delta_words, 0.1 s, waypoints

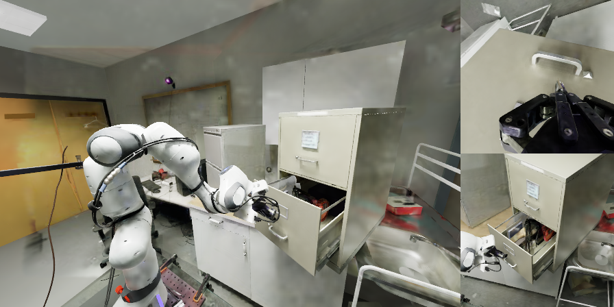R 180 474 624, 61 79 12, -53 29 80, 0. Camera 756, -1 23 97, 100 5 0

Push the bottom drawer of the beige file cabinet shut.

R right 13 up 1 away 9 tipaway 0 open 1
